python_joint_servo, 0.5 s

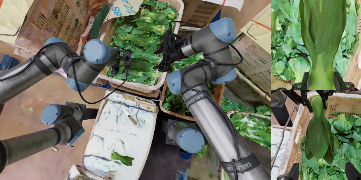R joints -59 -75 -122 -55 124 -58, 364 -151 957, -4 64 -77, 100 7 0, 76. L joints -125 -83 -114 -61 102 52, 347 46 910, 27 2 -96, -96 -7 -28, 43. Camera 102 -144 1543, 16 11 -98, 17 -98 -9
right.servo_j([-1.037, -1.306, -2.121, -0.957, 2.164, -1.009])
right.gripper.move(0.076)
left.servo_j([-2.174, -1.449, -1.982, -1.062, 1.772, 0.915])
left.gripper.move(0.043)

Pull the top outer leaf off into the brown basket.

right.servo_j([-1.007, -1.322, -2.154, -0.891, 2.154, -0.976])
left.servo_j([-2.173, -1.449, -1.983, -1.060, 1.772, 0.917])
left.gripper.move(0.004)
